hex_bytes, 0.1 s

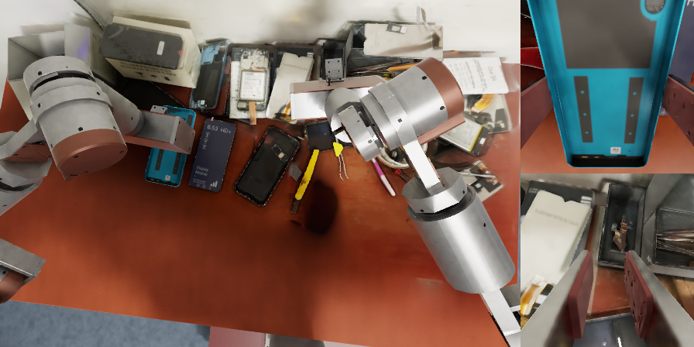R 89 573 249, 2 83 56, 100 -5 4, 21. L -237 577 132, -1 100 0, 98 1 -20, 76. Camera 661, -8 99 12, 100 8 0

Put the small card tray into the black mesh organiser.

7437867EF8677746FAC4E80080080080080080028A
